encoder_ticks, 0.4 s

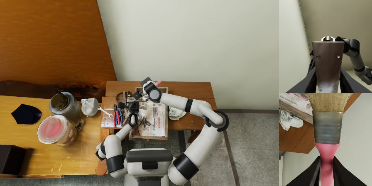R joints -106 43 -75 -117 -5 37 -78, 439 -37 455, 46 -15 -88, 77 56 31, 17. L joints -3 28 -42 -109 100 -44 -87, 391 68 396, 0 -13 99, -100 0 1, 31. Camera -106 23 1278, 53 1 -85, -2 -100 -3
837,2540,1192,717,1990,2465,1164,17,2012,2369,1575,803,3185,1553,1054,31

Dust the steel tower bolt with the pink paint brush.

838,2548,1187,716,1989,2449,1166,0,2012,2370,1575,803,3185,1553,1054,0
